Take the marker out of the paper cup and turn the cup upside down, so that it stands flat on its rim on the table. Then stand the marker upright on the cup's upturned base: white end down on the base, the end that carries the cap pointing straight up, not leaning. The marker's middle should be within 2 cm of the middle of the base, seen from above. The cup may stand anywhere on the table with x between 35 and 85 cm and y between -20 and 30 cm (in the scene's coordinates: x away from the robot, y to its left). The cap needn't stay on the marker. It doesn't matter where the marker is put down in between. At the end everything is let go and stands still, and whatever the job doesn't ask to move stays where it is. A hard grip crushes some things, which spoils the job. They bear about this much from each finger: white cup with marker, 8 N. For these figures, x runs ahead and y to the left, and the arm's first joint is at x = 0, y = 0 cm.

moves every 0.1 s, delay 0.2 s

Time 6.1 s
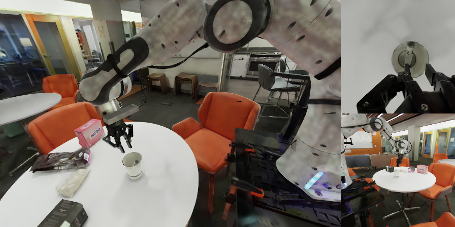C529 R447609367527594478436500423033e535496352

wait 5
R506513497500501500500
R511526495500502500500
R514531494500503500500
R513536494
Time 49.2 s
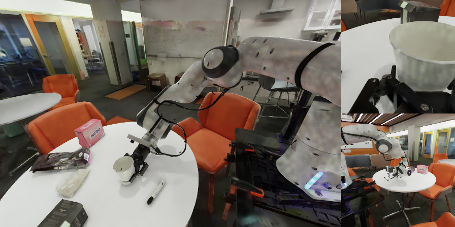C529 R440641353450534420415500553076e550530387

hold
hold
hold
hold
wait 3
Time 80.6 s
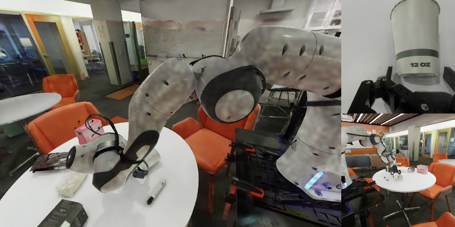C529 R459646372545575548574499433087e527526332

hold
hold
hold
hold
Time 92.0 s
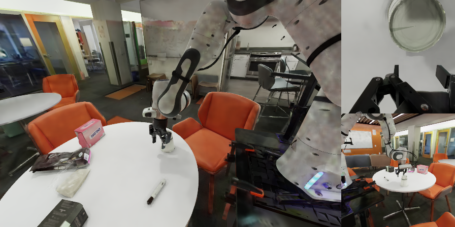C529 R479629395488598487574501433067e560480379

R499503501
R498502500
R498502499
R498502499
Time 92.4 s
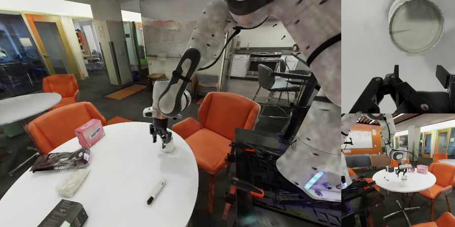C529 R479630395488598487574501433067e560480379

R498502500
R498502500
R498502501
R498502501
R490495491504498496500
R482489481508497493500
R477484474510496490500
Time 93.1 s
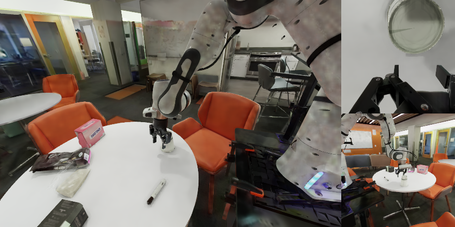C529 R479630395488599488574501433067e558480377

R480482464513496488483
R486482461514496488483
R494485465515497488486
R502491465515498489500
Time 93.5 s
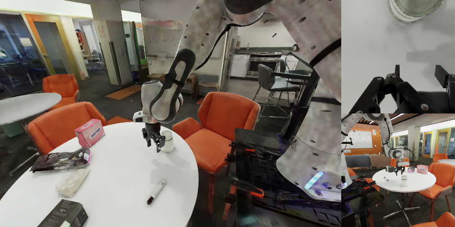C529 R471627382498600499578501438052e550478364

R507495466514498489500
R510498466514499490500
R511499465514499490500
R510499464515499490500
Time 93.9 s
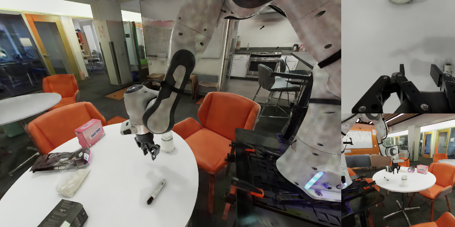C529 R471627370506599509580500441050e546477351

R509499464515499490500
R508499464515498491500
R506501465515498491500
R505503468514499492500
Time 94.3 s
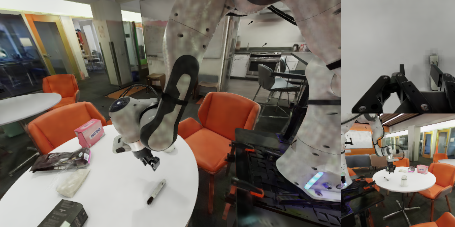C529 R473627355515597521582500443050e543477339

R503504480512500494500
R501505486511500495500
R500506491510500495500
R500505493509500495500
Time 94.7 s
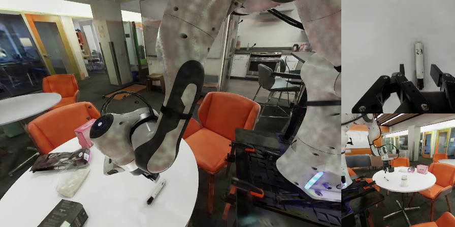C529 R475627343521593530584499445050e541478330

R499505494509500496500
R499504495508500497500
R499504496508500497500
R499503498507500497500
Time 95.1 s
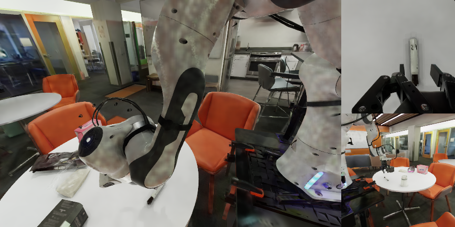C529 R475628339524591535584499446050e540481326

R499503499507500498500
R499503499507500498500
R499503500507500498500
R499502502506501498500
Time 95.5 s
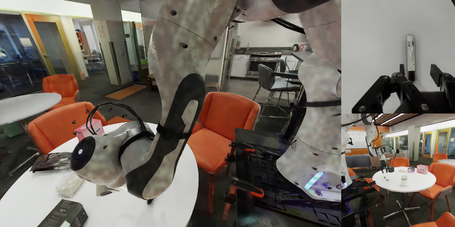C529 R476629336525589538585498447050e539482324

R498502504505501499500
R498502507504501499500
R499501508504501500500
R499501508504501500500
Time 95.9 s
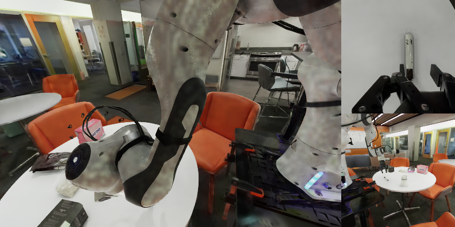C529 R476629334526588539585498447050e539483322

R499501508504501500500
R499502506503501499500
R499502504
R499502502
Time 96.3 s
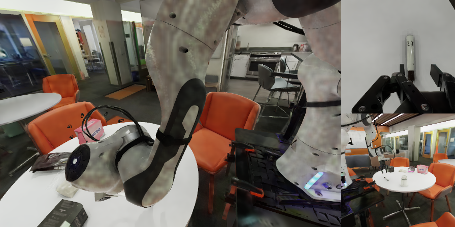C529 R476629336526587542585500447050e539484322

hold
hold
R501499498
R501499498
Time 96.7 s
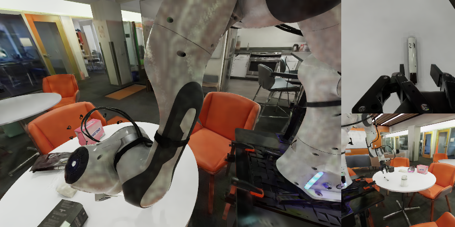C529 R475629337527586542584500446050e538485323

R501499499
hold
hold
hold
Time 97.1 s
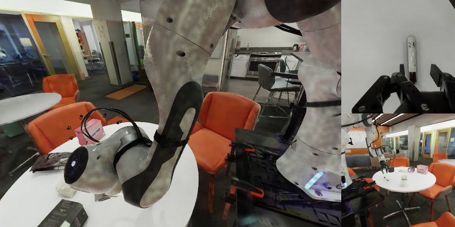C529 R475630336527586542584500446050e537485323

hold
R505511506
R508523512
R509527514
R509532514
R507531513
R505527511
R504523509
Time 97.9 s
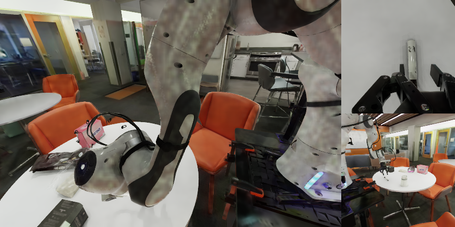C529 R479636340529586542584498446050e536488324

R502516506500499503500
R501513505500499503500
R500512504499499503500
R501512505
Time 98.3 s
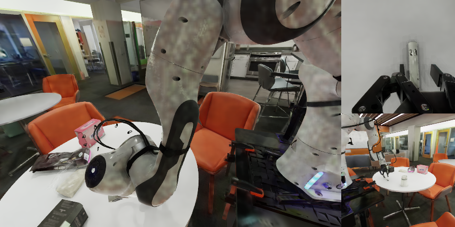C529 R480642343529586543584498446050e534491325

R501512506
R502513506
R502513506
R501510504
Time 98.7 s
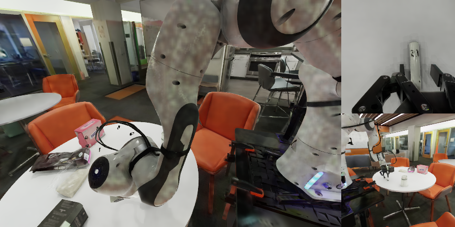C529 R481644344529586543584499446050e534493325

R500508503
R499506502
R499504501
R499504501
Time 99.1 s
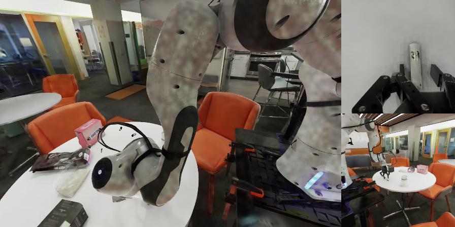C529 R481645344529586542584498446050e533494326

R499504501
R500503502
R501502501
hold
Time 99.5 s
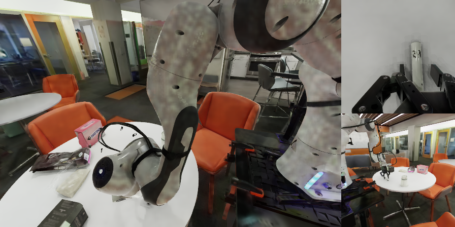C529 R481646345527587542584499446050e533494326

hold
hold
hold
hold
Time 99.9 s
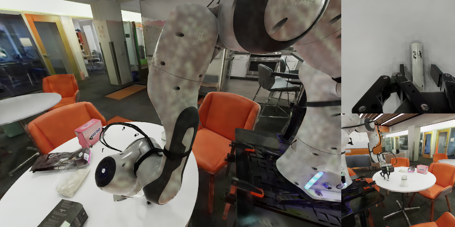C529 R481647345527587542585500447050e533494325

hold
hold
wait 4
R501499500500500500460
R501499500500500500460
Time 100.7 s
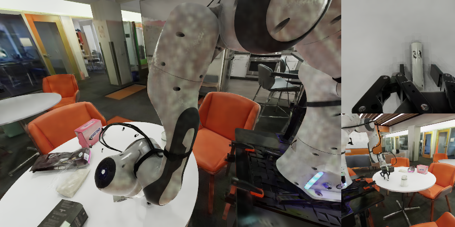C529 R481647345526587542585500447050e533494325

R501499500500500500460
R501499500500500500463
R501499500500500500473
R500499500500500500482
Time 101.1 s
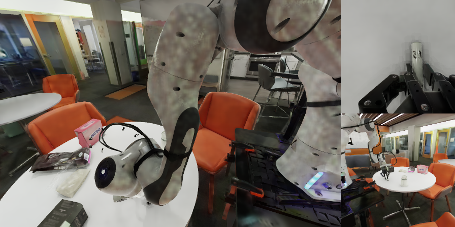C529 R481647345526587542585500447018e533494325

R500499500500500500483
R500499500500500500483
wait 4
R500476499493500504490
R500453499486500508490
R501431499480500512490
R504417500476500513490
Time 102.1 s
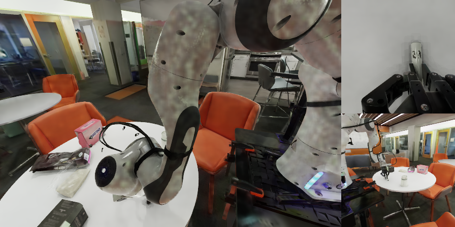C529 R479644344523589539585502447017e536488328

R509414503474500513490
R512418505474500513490
R514430514474499514490
R513440522475498514490
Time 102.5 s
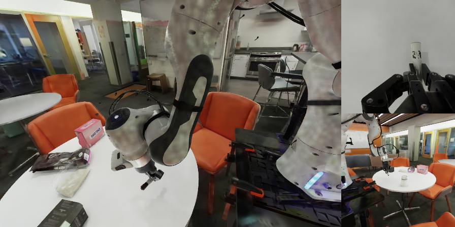C529 R478621345510598517584501445017e549471339

R513456532477498514490
R510467538480498513490
R507477535483498512490
R504484536484498511490
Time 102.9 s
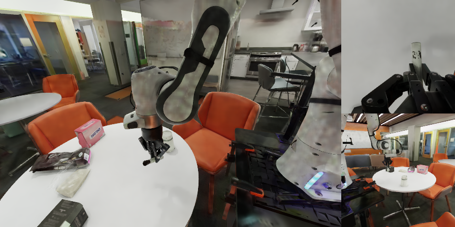C529 R482606354497600494584499445017e564459350

R501488536485498511490
R499490540485499512490
R496492530488499509490
R496494530487498509490
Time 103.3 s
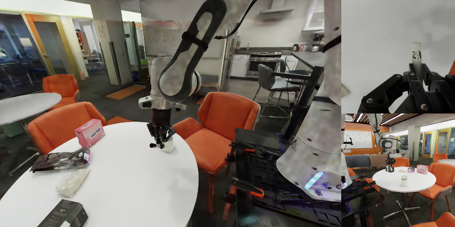C529 R486602367487597480584500445017e573457359

R494495530485498509490
R491493535482498511490
R487494530485499510490
R485493535484499511490
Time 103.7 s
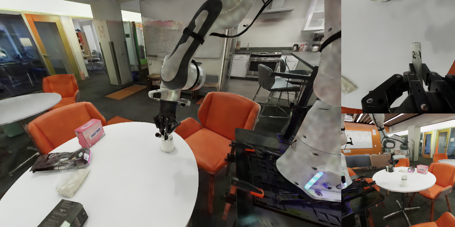C529 R490600377482594471584500446017e579457366

R484492536483499512490
R484490540481498513490
R483491533484499512490
R482492537483499513490
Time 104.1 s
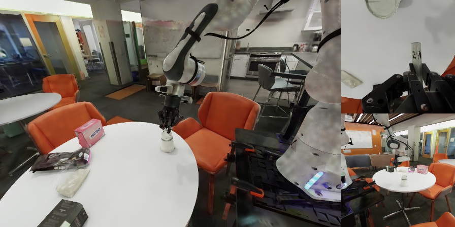C529 R492599388476589460584498446017e583460375

R482493538482499514490
R482492540481499515490
R481493532485500513490
R482499530483501515490
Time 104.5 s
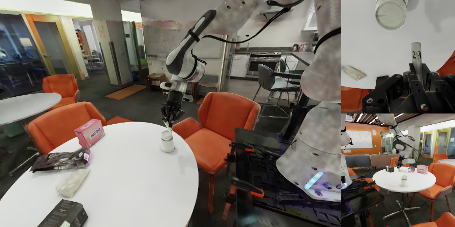C529 R493598398471581449585497447017e588466384

R482503525483500515490
R482504524482500515490
R482503522485500514490
R483504521486501513490
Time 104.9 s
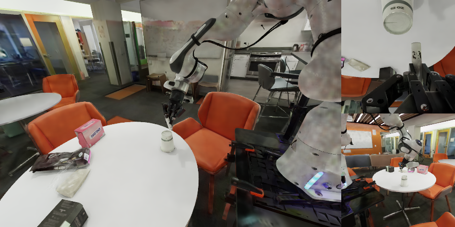C529 R494599404465572440585497447017e591473392

R483504517488501513490
R484503515489501512490
R484503515489501512490
R486503515490501511490
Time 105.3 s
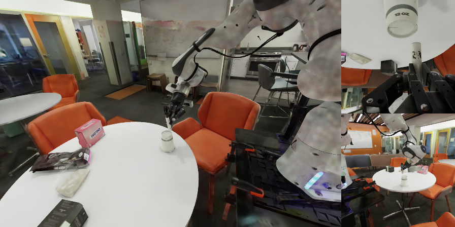C529 R493602407461563433585496447017e593482399

R486503516490501511490e499533517
R487502516491501511490
R487499514493501510490
R487497513495501509490
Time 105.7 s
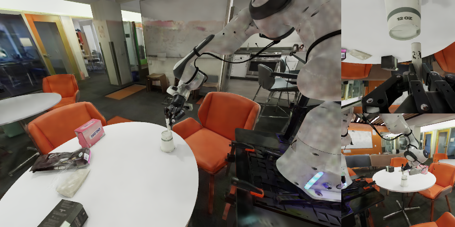C529 R493605408458557429585496447017e594487402

R487495511496501508490
R488494510496501507490
R489494510497501507490
R490496510498501506490
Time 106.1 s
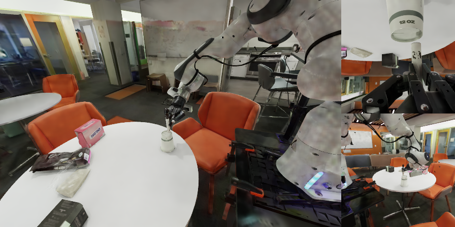C529 R492605408457554428585497447017e594490404

R493499508499500504490
R496500505
R498501502
hold
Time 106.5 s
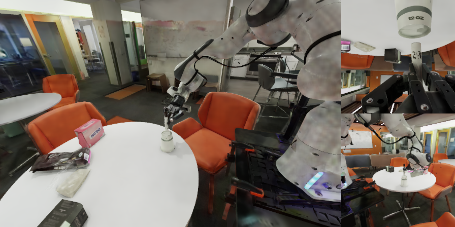C529 R490604411453550427584500446017e594492404

hold
hold
hold
R502499500
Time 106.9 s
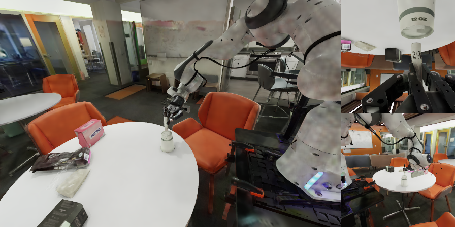C529 R489604411453549427585501447017e593493405

R502499501
R502499501
R502498500
R502498500
R502498500
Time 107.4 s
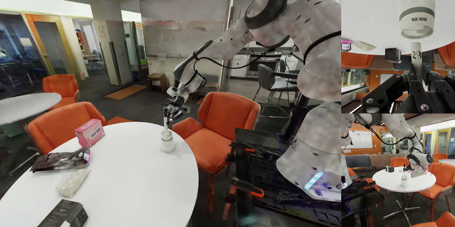C529 R489604411453550427585501447017e593493405

R502503499
R502507498
R501510497
R501512496
R499511496
R499512497
R498513497
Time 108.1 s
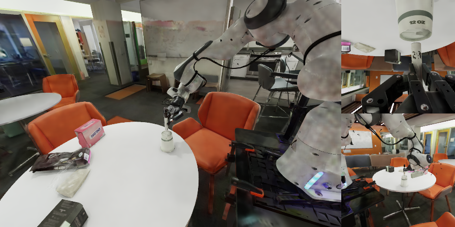C529 R490606411454550427585500447017e593493405

R498514498
R497513498
R497511499
R496510499
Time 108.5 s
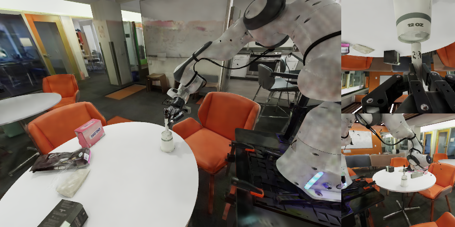C529 R491607410455551426585499447017e592494405

R496509500
R496509500
R496509500
R496508500
R496506500
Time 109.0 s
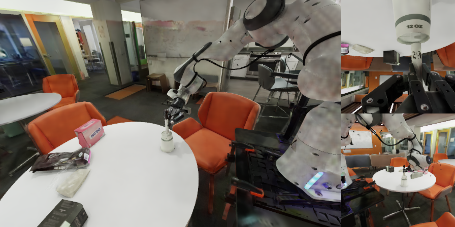C529 R491608410455550426585499447017e592494405

R497503501
R497500502
R498500501
hold
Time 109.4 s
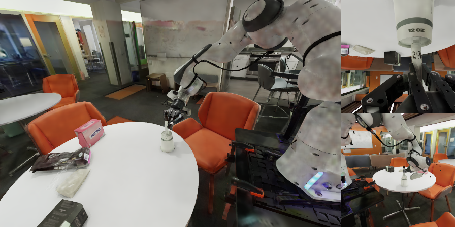C529 R490609410454550427585500447017e592496406

hold
hold
hold
hold
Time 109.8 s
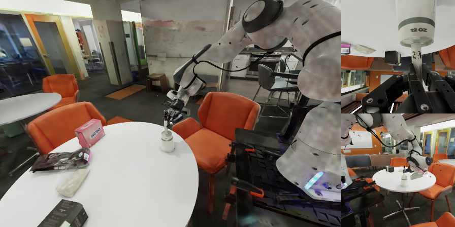C529 R489609410454550427585501447017e592496406

hold
hold
hold
hold
R501501501
R501501501
R501501500
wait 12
R501501500500501499538
